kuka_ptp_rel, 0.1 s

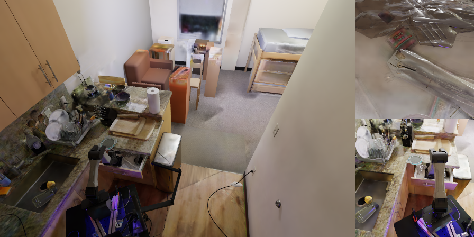R joints -26 143 60 31 8 7, 387 -204 -89, 50 -39 -78, -59 -81 3, 51. Camera -786 -352 1499, 67 -29 -68, -40 -92 0

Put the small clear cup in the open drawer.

PTP_REL {A1 0.09, A2 0.22, A3 0.15, A4 0.06, A5 0.23, A6 0.02}
GRIP(40.5)
